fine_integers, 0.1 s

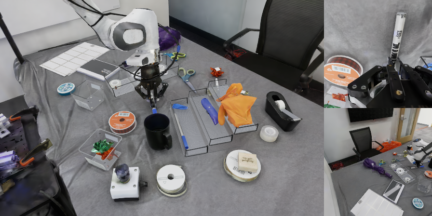R 596 -157 29, -16 -28 -95, 91 -42 -3, 13. Camera 273 -745 601, 39 64 -66, 82 -57 -6
59638,-15740,2948,24911,15950,-4333,1289

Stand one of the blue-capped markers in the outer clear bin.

60643,-15841,1960,24815,15974,-3947,2917
